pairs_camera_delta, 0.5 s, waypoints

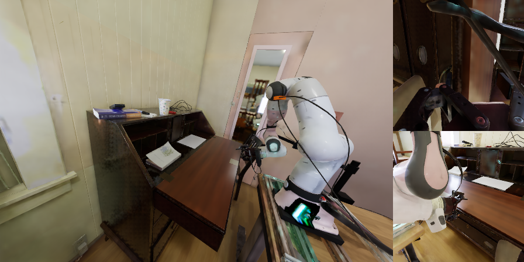R 363 197 984, -88 14 46, -23 -96 -13, 71. Camera 438, 16 -93 -32

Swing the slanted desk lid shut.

position x=-5 y=-5 z=+6 rotation rx=-0.5 ry=+0.6 rz=-1.0 grip=-1
